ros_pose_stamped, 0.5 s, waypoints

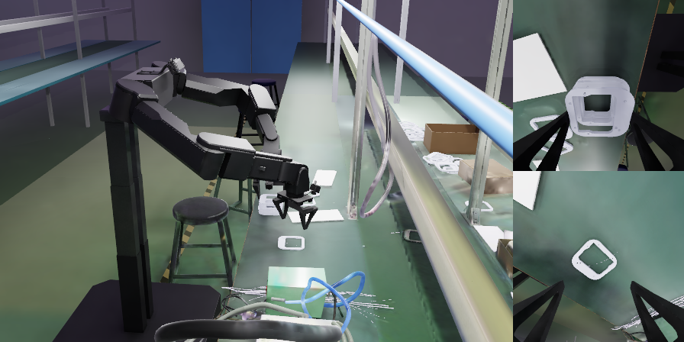R 525 -243 85, 0 0 -100, 71 -70 0, 99. L 431 15 52, 1 0 -100, -100 0 -1, 85. Camera 560 -1766 809, -10 93 -34, 99 10 0
right_pose: {position: {x: 0.5249, y: -0.2426, z: 0.0848}, orientation: {x: 0.923, y: 0.385, z: 0.001, w: 0.001}}
right_gripper: {position: 0.0988}
left_pose: {position: {x: 0.4309, y: 0.0154, z: 0.0523}, orientation: {x: -0.707, y: 0.708, z: -0.005, w: 0.006}}
left_gripper: {position: 0.0855}

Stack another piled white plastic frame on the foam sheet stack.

right_pose: {position: {x: 0.5235, y: -0.2420, z: 0.0828}, orientation: {x: 0.923, y: 0.384, z: -0.002, w: -0.003}}
right_gripper: {position: 0.1000}
left_pose: {position: {x: 0.4293, y: 0.0149, z: 0.0478}, orientation: {x: -0.708, y: 0.706, z: -0.003, w: 0.004}}
left_gripper: {position: 0.0781}
